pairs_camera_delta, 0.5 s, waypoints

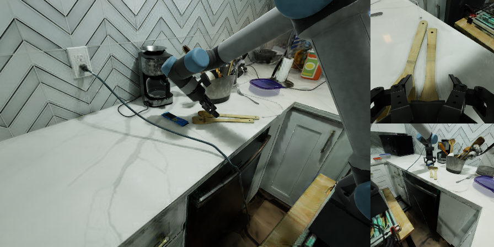R 134 -57 845, 69 59 42, 5 54 -84, 57. Camera 456, 3 -84 -54

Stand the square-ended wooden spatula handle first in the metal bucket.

position x=+26 y=+28 z=+19 rotation rx=-0.1 ry=+1.7 rz=+1.3 grip=-20
